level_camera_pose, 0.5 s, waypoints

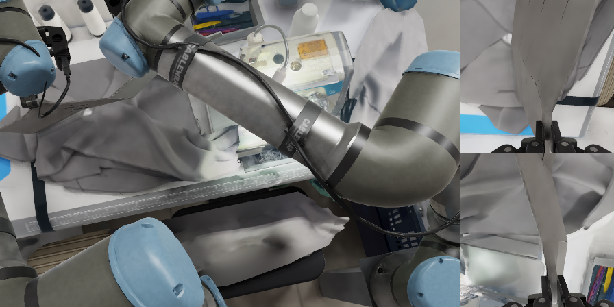R -114 801 476, 6 100 -3, -41 5 91, 9. L -409 831 350, -17 97 -19, 36 -12 -93, 9. Camera 1231, 0 96 27, 100 0 0
R471700369506600497459505591009 L398708338483597481536488407009

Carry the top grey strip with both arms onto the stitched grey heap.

R478721343522598504458506591000 L404737317480597487518491402000
